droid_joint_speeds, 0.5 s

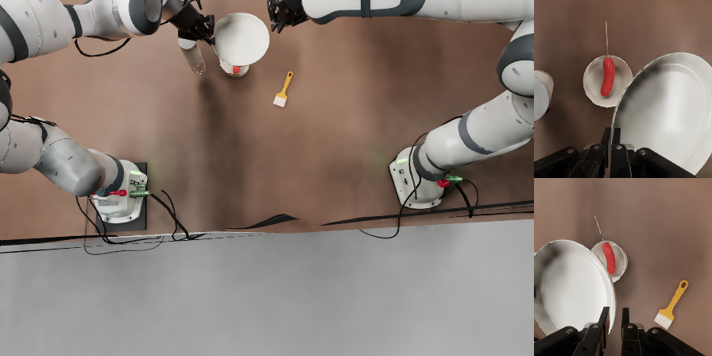R joints 12 4 35 -123 22 142 30, 393 -43 270, 0 41 -91, 1 -91 -41, 15. L joints -40 -8 1 -141 -34 145 -13, 385 163 230, 0 -42 -91, 2 -91 42, 5. Camera -214 14 1116, 17 -1 -98, -5 -100 0

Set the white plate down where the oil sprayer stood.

[0.00, 0.00, 0.00, -0.01, 0.01, 0.02, -0.02, 0.83, 0.11, -0.17, 0.18, -0.14, 0.02, -0.14, 0.29, 1.00]
